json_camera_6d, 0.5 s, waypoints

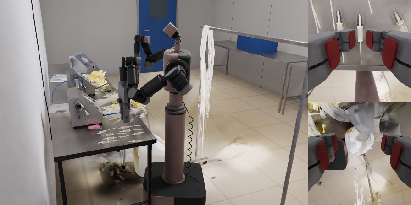R -160 -156 2520, -4 93 36, 7 -35 93, 106. L -202 126 1937, -1 94 35, -36 -33 87, 28. Base. Camera 841, 0 -94 -34
{"right": {"position": [-0.160, -0.156, 2.520], "rotation": [-0.997, -0.057, 0.051, 0.068, -0.353, 0.933], "gripper": 0.106}, "left": {"position": [-0.202, 0.126, 1.937], "rotation": [-0.934, 0.118, -0.337, -0.357, -0.331, 0.874], "gripper": 0.028}, "base": [0.000, 0.000, 0.000]}

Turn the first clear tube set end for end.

{"right": {"position": [-0.161, -0.156, 2.520], "rotation": [-0.997, -0.056, 0.055, 0.072, -0.351, 0.934], "gripper": 0.106}, "left": {"position": [-0.210, 0.158, 1.946], "rotation": [-0.934, 0.118, -0.337, -0.357, -0.331, 0.874], "gripper": 0.032}, "base": [-0.001, 0.000, 0.000]}
